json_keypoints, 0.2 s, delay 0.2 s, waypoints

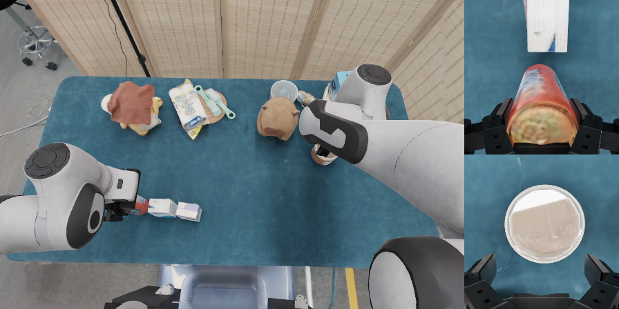R 595 -281 92, 0 0 -100, -98 20 0, 85. L 337 291 132, 0 0 -100, -100 -6 0, 54. Camera 225 -20 833, 37 4 -93, 9 -100 0
{"right": {"points": [595.6, -280.9, 211.8, 646.5, -291.2, 91.5, 543.8, -270.4, 92.0]}, "left": {"points": [337.2, 290.6, 252.1, 300.0, 288.7, 132.3, 373.5, 293.4, 132.0]}}

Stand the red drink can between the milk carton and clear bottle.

{"right": {"points": [595.6, -280.9, 211.7, 646.2, -291.3, 91.4, 543.8, -270.4, 91.9]}, "left": {"points": [338.4, 290.3, 240.8, 320.9, 289.3, 120.8, 354.7, 291.4, 120.7]}}
